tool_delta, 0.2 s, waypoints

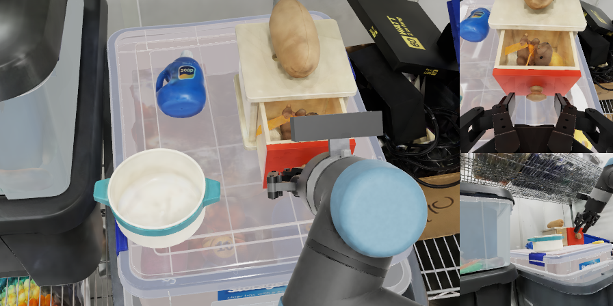R 105 666 489, -7 74 66, 100 0 10, 52. Camera 999, 0 79 62, 100 0 0

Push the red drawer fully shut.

R511500510500500500499
